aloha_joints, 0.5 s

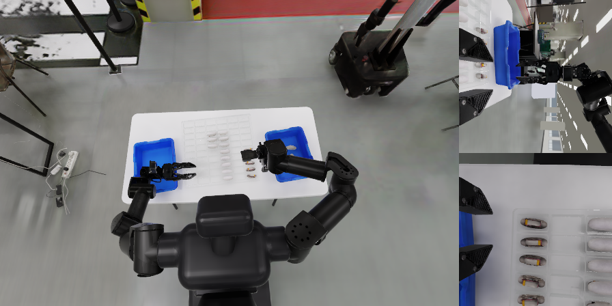R joints -75 -54 94 -119 0 60 65, 394 -219 141, 0 -1 -100, 100 9 0, 40. L joints -16 35 -28 -60 42 -30 -87, 373 148 177, 2 -100 0, -100 -2 -1, 37. Camera 6 -22 1328, 37 -2 -93, -5 -100 0
[-0.278, 0.616, -0.488, -1.042, 0.726, -0.519, -1.525, 0.35, -1.307, -0.943, 1.644, -2.081, -0.006, 1.048, 1.143, 0.39]

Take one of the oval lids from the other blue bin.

[-0.278, 0.616, -0.488, -1.042, 0.726, -0.519, -1.525, 0.36, -1.323, -1.123, 1.662, -2.009, 0.020, 0.811, 1.158, 0.40]
